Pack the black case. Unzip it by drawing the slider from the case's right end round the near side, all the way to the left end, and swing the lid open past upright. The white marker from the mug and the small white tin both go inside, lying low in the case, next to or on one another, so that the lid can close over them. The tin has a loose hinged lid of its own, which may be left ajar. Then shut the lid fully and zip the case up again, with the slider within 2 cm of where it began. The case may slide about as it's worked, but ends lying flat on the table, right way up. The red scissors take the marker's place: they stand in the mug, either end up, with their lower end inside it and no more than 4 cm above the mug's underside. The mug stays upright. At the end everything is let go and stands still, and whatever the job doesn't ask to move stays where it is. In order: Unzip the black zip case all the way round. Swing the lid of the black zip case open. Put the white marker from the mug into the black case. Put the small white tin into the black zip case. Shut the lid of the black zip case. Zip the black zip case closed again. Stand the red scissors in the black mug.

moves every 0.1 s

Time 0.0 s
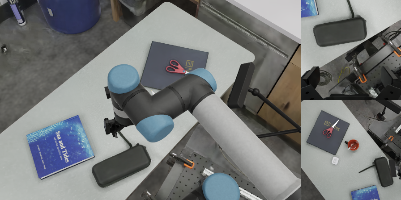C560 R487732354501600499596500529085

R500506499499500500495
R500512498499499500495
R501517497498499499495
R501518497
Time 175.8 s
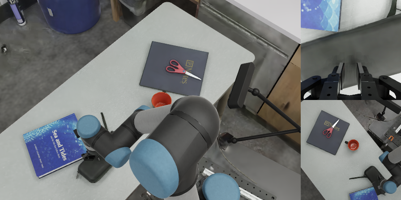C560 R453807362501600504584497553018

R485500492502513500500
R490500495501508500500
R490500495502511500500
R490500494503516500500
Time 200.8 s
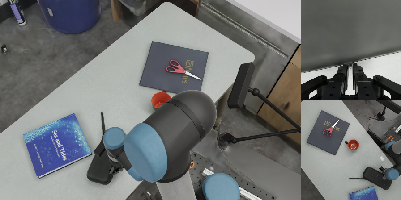C560 R473821355500600499553500585007

R501500504
R502500504
R501500504
R501500502
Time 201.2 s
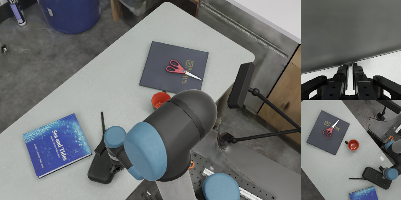C560 R474821356500600499553500585007

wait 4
R500501501
R499502501
R500502503501498500494
R501501505500497500494
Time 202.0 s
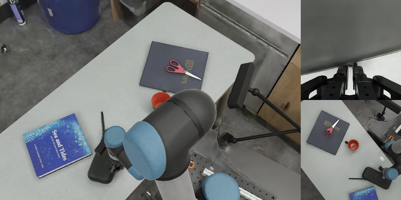C560 R474821357500600500552500585007

R503501509500494500493
R504502512499493500493
R505502514500491500493
R505502514500492500493
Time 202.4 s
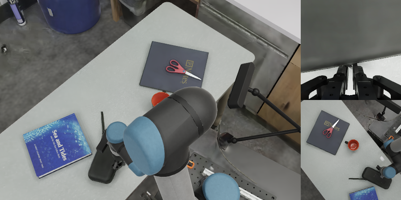C560 R475821361500600500544500590007

R504501513500493500493
R504501514500495500493
R504501514
R505502513
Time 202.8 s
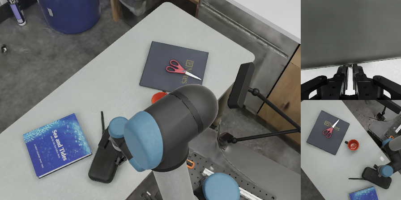C560 R477821367500600501539500592007

R505502513
R505502512
R503501508
R502501507
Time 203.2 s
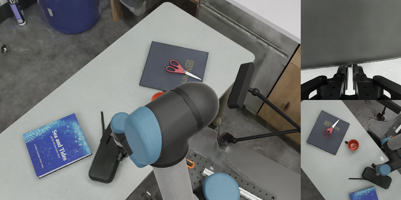C560 R478821370500600501539500592007

R502501508
R503502509
R503502508
R503502506
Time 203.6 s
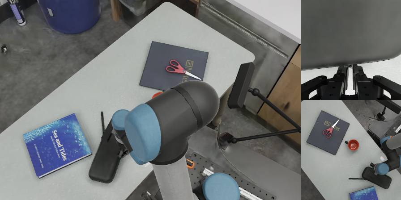C560 R479821374500600501539499592007

R503501506
R502502505
R502502505
R502502505
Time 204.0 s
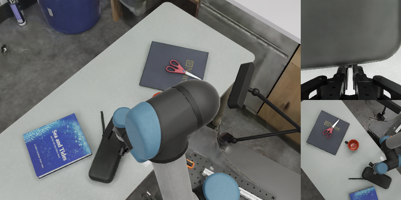C560 R479821375500600501539499592007

R500500500
R500500500500500500493
R500497496
R499499496
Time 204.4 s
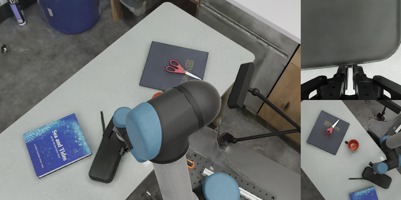C560 R480820376500600501539499592007

hold
hold
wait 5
R500499499496500492493
R501498499492500485493
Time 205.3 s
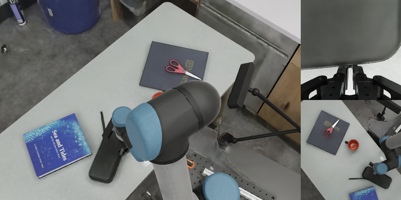C560 R480820375505600498539500592007

R501496500490500479493
R501497500491500479493
R500499500494500486493
R500500500497500493493
